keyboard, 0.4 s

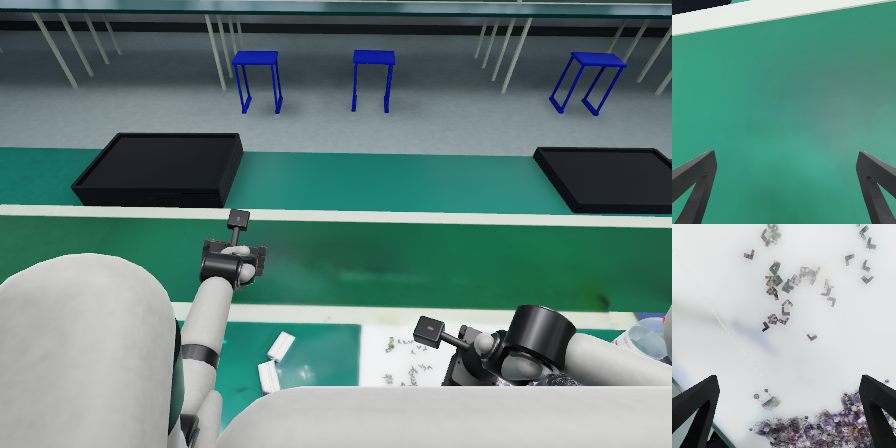R 218 618 223, -15 98 9, 50 0 87, 89. L -237 633 517, -16 68 71, 97 23 1, 89. Base. Camera 741, 0 71 70, 100 -1 0

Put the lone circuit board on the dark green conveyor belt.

R> x1 B 20 3 0.0
